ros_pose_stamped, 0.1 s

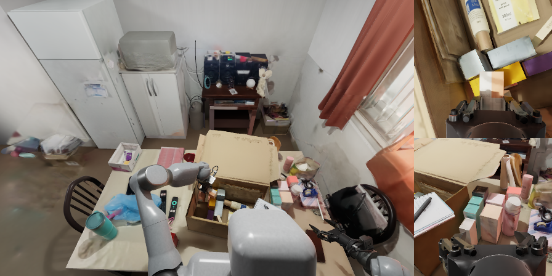R 294 -456 305, 75 30 -60, 36 -93 -2, 89. L 524 101 153, 10 -17 -98, -86 48 -17, 37. Camera -67 71 1271, 70 4 -72, 5 -100 -2
right_pose: {position: {x: 0.2939, y: -0.4559, z: 0.3047}, orientation: {x: -0.879, y: -0.159, z: -0.440, w: 0.090}}
right_gripper: {position: 0.0894}
left_pose: {position: {x: 0.5239, y: 0.1007, z: 0.1529}, orientation: {x: 0.501, y: -0.860, z: 0.101, w: 0.001}}
left_gripper: {position: 0.0366}

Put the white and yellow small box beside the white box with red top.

left_pose: {position: {x: 0.4992, y: 0.0953, z: 0.2122}, orientation: {x: 0.554, y: -0.827, z: 0.096, w: 0.012}}
left_gripper: {position: 0.0000}
